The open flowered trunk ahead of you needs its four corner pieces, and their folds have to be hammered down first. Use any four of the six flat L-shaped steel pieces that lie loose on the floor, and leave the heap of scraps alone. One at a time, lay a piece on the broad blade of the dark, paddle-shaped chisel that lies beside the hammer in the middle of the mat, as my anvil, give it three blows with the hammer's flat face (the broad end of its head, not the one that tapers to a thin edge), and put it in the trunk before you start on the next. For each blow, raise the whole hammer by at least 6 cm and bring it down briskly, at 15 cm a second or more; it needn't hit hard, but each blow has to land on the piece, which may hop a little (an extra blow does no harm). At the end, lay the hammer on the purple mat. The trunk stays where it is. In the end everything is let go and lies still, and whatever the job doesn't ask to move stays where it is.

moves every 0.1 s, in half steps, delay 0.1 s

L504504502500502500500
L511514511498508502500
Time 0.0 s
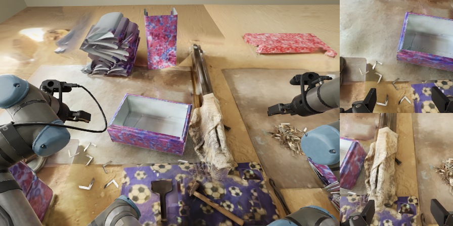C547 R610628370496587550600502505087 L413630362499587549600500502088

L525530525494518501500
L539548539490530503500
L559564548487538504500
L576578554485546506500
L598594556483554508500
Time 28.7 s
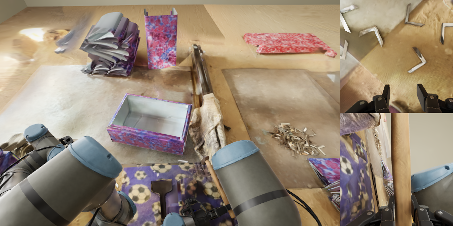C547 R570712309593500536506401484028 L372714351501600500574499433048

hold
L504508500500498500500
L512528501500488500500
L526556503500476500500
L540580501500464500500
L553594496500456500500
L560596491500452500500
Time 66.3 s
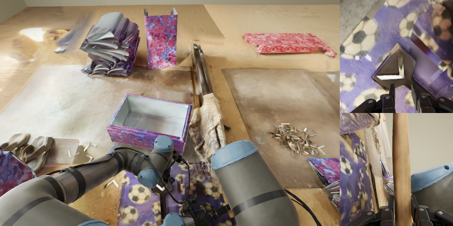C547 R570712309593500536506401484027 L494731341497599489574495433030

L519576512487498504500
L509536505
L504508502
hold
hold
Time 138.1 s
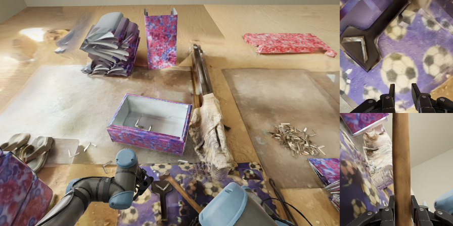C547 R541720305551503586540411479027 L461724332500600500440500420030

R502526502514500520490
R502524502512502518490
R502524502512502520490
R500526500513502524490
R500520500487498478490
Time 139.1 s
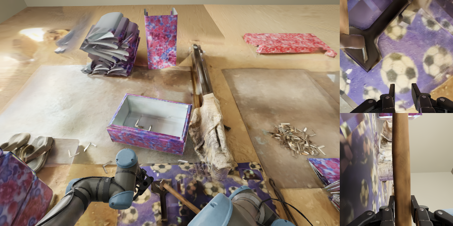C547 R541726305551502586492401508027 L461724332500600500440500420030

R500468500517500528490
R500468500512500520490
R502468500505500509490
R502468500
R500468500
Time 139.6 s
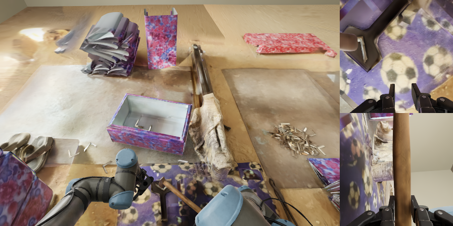C547 R541720305551503586507400499027 L461724332500600500440500420030

R500468500
R500468500
R500468500
R500468500
R500468500
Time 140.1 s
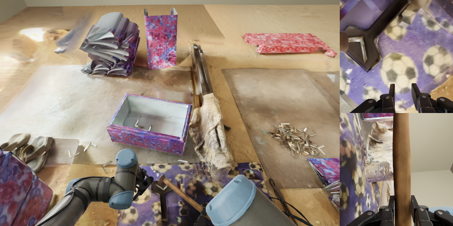C547 R541712305551503586507400499027 L461724332500600500440500420030

R500492500507500511490
R500516502511500522490
R500532502517500528490
R502532502517502528490
R502532502519502529490
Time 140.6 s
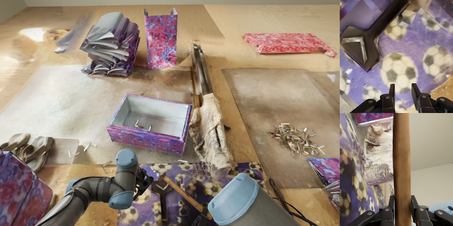C547 R541713305551503586519402492027 L461724332500600500440500420030

R502534502519502529490
R501534504517500528490
R501534504517500528490
R501532504517500528490
R502532502519502529490
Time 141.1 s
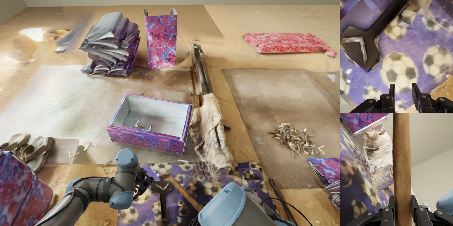C547 R541721306551503586541411479027 L461724332500600500440500420030

R502532502517500528490
R502534500517500528490
R500522500487498476490
R500510500457498424490
R500500500435498389490
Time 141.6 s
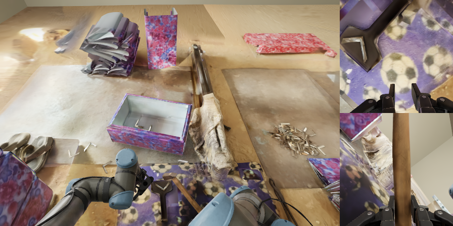C547 R541727306551503586545414476027 L461724332500600500440500420030

R502500500435498389490
R500488500468498446490
R500476500500500498490
R500468500517500528490
R502468500510500517490
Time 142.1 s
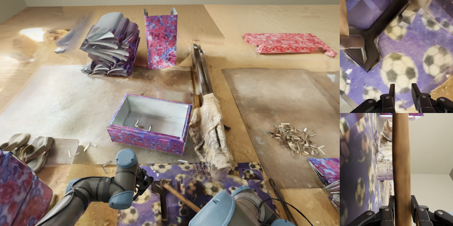C547 R541724306551502586501400502027 L461724332500600500440500420030

R500468500505500509490
R500468500
R500468500
R500468500
R500468502
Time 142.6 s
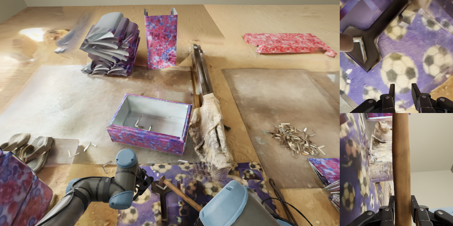C547 R541717306551502586506400499027 L461724332500600500440500420030

R500468500
R500480500
R500490500
hold
hold
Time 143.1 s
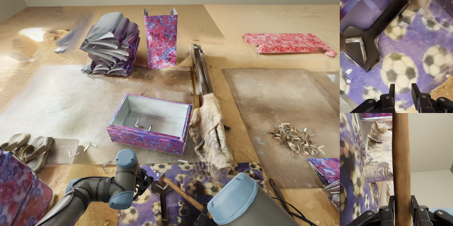C547 R541712306551502586506400499027 L461724332500600500440500420030

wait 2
R518502504502510502490
R561506514505536505490
R609510514509568507490
R632514504513588508490
R619512487513584506490
R581510484512560503490
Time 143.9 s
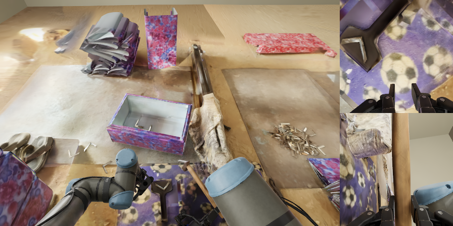C547 R560714307582501558509401489027 L461724332500600500440500420030

R536504488506528501490
R508502497502506500490
hold
hold
hold
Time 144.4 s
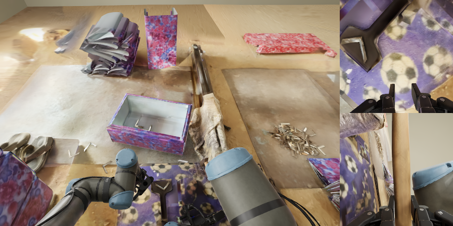C547 R567714306591500541507402484027 L461724332500600500440500420030

hold
L508500503
L522506515496498500500
L547514530490494501500
L570530539486490502500
L588544541483490504500
L596560536483490506500
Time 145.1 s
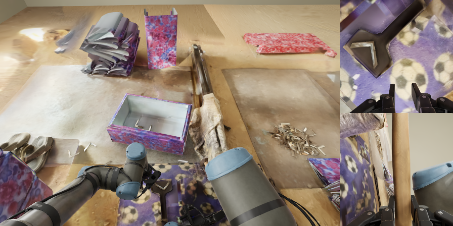C547 R567714306591500541507401484027 L471728337499600493443494418030

L593568528485490508500
L581566514489492507500
L554546507493494505500
L526520503
L508504501
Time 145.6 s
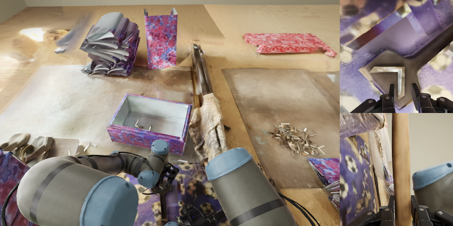C547 R567714306591500541507401484027 L488741342495599484449483415030

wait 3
L500502500500504500500
L500506500
L500508502500506500500
L498508500500504500500
L498506500500506498500
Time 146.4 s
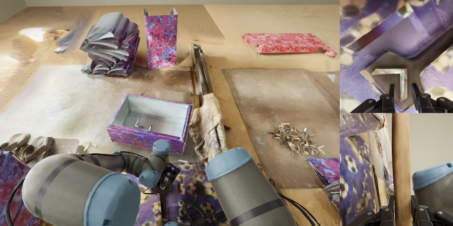C547 R567714306591500541507401484027 L488742342495599484448483416030

L498506498
L498508498
L498508498
L498508498
L500506500
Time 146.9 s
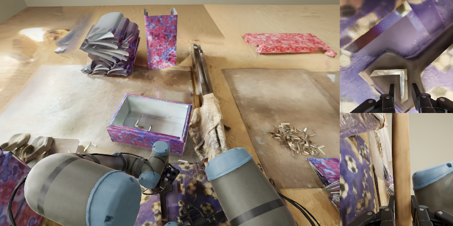C547 R567714306591500541507401484027 L488743342495599484446484418030

L498506498
L500506500
L500506500
L500506498
L498504498
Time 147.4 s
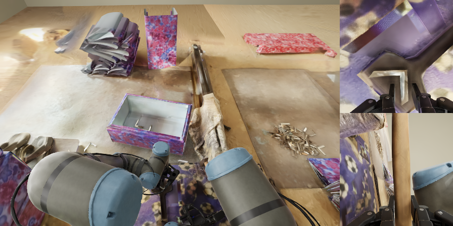C547 R567714306591500541507401484027 L488744342495599484446484418030

L498504498
hold
hold
hold
hold
L500500500498500500470
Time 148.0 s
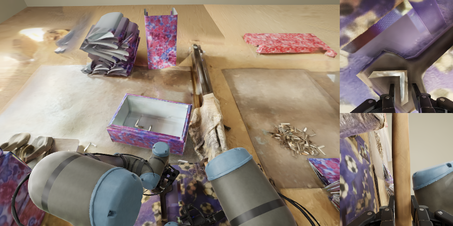C547 R567714306591500541507401484027 L488745342495599484446484418030

L500500500498500500470
L500500500500500500472
L500500500500500500488
L500500500500500500489
L500500500500500502489
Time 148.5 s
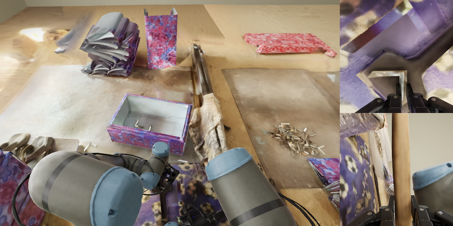C547 R567714306591500541507401484027 L488745342495599484446484418012

hold
hold
hold
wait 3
L502488502
L501476504
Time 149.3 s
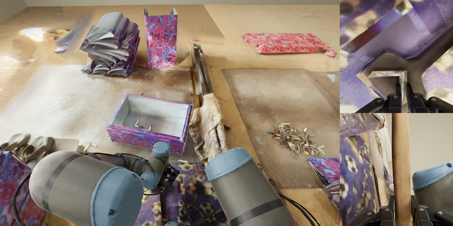C547 R567714306591500541507401484027 L488745342495598484446483418012

L501468504
L501468504
L501468504
L501466506
L501478504
